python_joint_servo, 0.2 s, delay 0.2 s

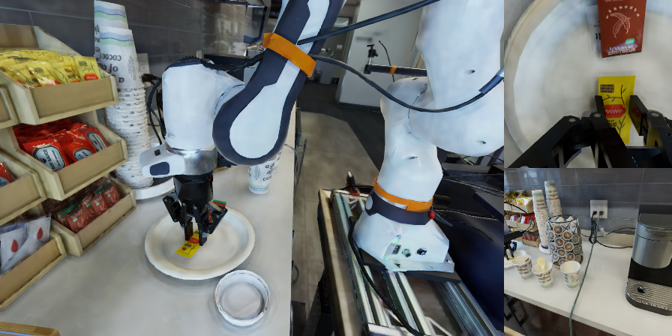R joints 16 10 2 -146 1 155 -62, 430 141 15, -2 2 -100, -98 21 3, 30. Camera 282 516 393, 10 -88 -46, -98 -16 9
arm.servo_j([0.271, 0.171, 0.034, -2.543, 0.020, 2.705, -1.080])
arm.gripper.move(0.030)

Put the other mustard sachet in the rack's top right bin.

arm.servo_j([0.275, 0.050, 0.033, -2.528, 0.028, 2.550, -1.080])
arm.gripper.move(0.000)
